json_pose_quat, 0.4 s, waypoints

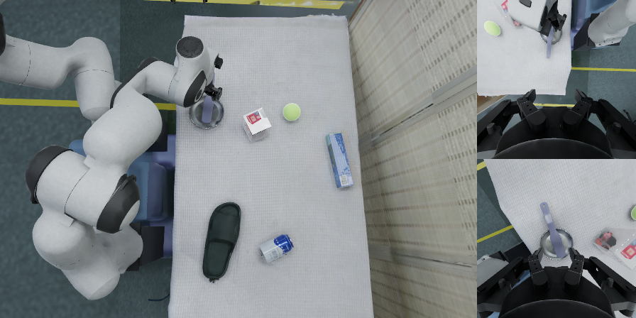R 305 282 143, 1 2 -100, 91 -41 0, 60. L 276 500 353, -1 2 -100, -100 1 1, 85. Camera 426 -173 1243, 0 19 -98, 100 -1 -1
{"right": {"position": [0.305, 0.282, 0.143], "rotation": [0.006, -0.839, -0.545, -0.011], "gripper": 0.060}, "left": {"position": [0.276, 0.500, 0.353], "rotation": [0.002, -0.703, 0.711, 0.009], "gripper": 0.085}}

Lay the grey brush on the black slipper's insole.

{"right": {"position": [0.312, 0.349, 0.079], "rotation": [0.000, -0.741, -0.671, 0.003]}, "left": {"position": [0.276, 0.502, 0.352], "rotation": [0.000, -0.703, 0.711, 0.011]}}
